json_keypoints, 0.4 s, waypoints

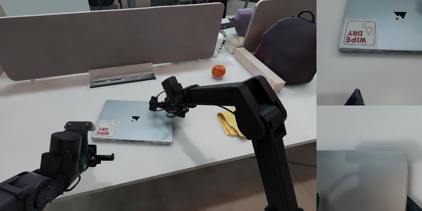R 536 -133 27, 60 13 -79, -21 -92 -32, 88. L 327 155 126, 77 -19 -61, -25 -97 -1, 0. Camera -31 31 605, 71 -17 -68, -24 -97 0
{"right": {"points": [464.2, -149.1, 121.1, 547.7, -83.0, 43.7, 524.9, -183.1, 9.3]}, "left": {"points": [234.4, 177.7, 199.2, 324.4, 145.1, 126.2, 329.4, 164.5, 126.4]}}

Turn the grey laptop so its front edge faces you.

{"right": {"points": [477.0, -96.0, 124.8, 551.0, -11.9, 56.0, 546.4, -110.6, 14.2]}, "left": {"points": [234.3, 177.8, 199.0, 324.4, 145.1, 126.2, 329.4, 164.5, 126.4]}}
